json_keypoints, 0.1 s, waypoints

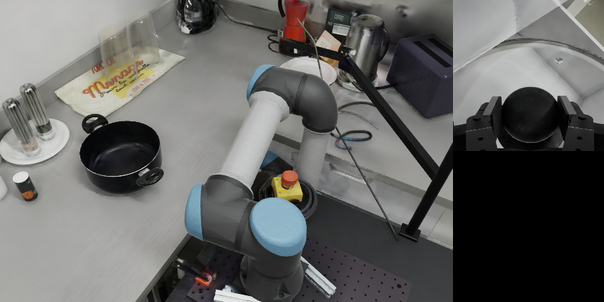R 503 -5 -214, 16 -83 -53, -70 -47 54, 43. Camera -472 -156 981, 61 36 -71, 51 -86 0
{"arm": {"points": [484.1, 95.5, -150.2, 524.7, 10.1, -230.5, 480.8, -19.4, -196.7]}}

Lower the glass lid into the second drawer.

{"arm": {"points": [492.3, 109.5, -179.0, 524.9, 17.7, -249.9, 509.5, 5.9, -238.1]}}
